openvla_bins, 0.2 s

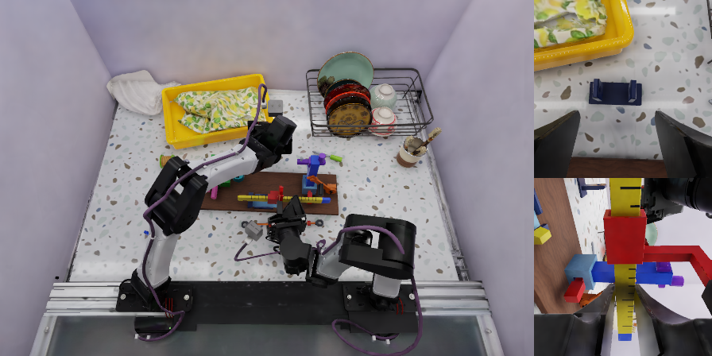R 73 64 938, -18 -82 55, 5 -57 -82, 18. L 9 -117 1057, -1 -46 89, 100 -1 0, 77. Camera 966, 1 -49 -87

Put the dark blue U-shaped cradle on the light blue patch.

128 128 128 128 128 128 8 126 132 131 126 126 130 231
